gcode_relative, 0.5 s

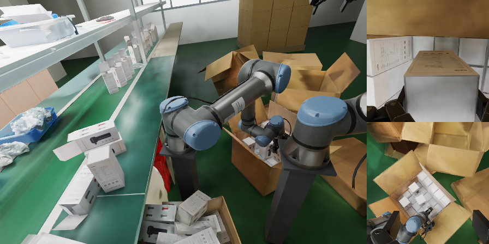R 376 -311 1176, 51 1 -86, 0 -100 -1, 88. L 414 -287 369, 23 -25 -94, -64 69 -34, 74. Camera -566 5 1314, 76 29 -59, 26 -96 -13

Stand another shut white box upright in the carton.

T2 G91 G1 X5.7 Y-6.3 Z-25.6 A0.3 B0.1 C-1.3 S74.6
